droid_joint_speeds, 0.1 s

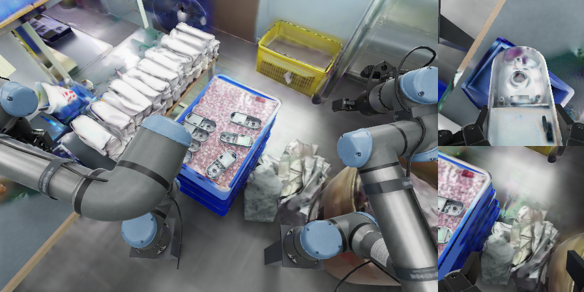R joints -73 -55 -112 -76 82 15, 377 -369 424, 48 0 -88, -2 -100 -1, 87. L joints -17 -78 -99 -96 100 -113, 196 649 335, -18 -1 -98, -8 100 1, 66. Camera -136 39 1046, 49 2 -87, 6 -100 1

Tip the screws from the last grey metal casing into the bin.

[0.00, 0.00, 0.00, 0.00, 0.00, 0.00, 0.00, -0.60, -0.20, 0.28, -0.03, 0.23, 0.14, 0.59]
